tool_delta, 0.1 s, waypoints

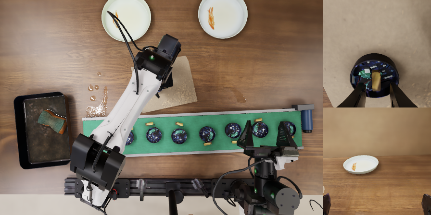R 297 563 -44, 4 5 100, 100 1 -5, 94. L -18 699 98, -1 100 -1, 99 1 14, 24. Camera 749, 0 100 1, 100 0 0

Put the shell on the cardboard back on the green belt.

R500500500 L503503469495506500542
